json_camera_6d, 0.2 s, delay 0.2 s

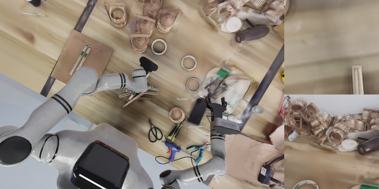R 372 18 766, 23 -81 53, 96 27 1, 66. L 4 -82 948, 4 -5 100, 79 61 0, 11. Camera 961, 0 6 -100
{"right": {"position": [0.372, 0.018, 0.766], "rotation": [0.152, -0.511, -0.846, 0.962, 0.274, 0.007], "gripper": 0.066}, "left": {"position": [0.004, -0.082, 0.948], "rotation": [0.610, -0.790, -0.062, 0.792, 0.611, 0.003], "gripper": 0.011}}

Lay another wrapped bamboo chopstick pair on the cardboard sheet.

{"right": {"position": [0.372, 0.018, 0.766], "rotation": [0.152, -0.511, -0.846, 0.962, 0.274, 0.007], "gripper": 0.066}, "left": {"position": [0.007, -0.081, 0.947], "rotation": [0.607, -0.792, -0.062, 0.793, 0.609, -0.008], "gripper": 0.000}}
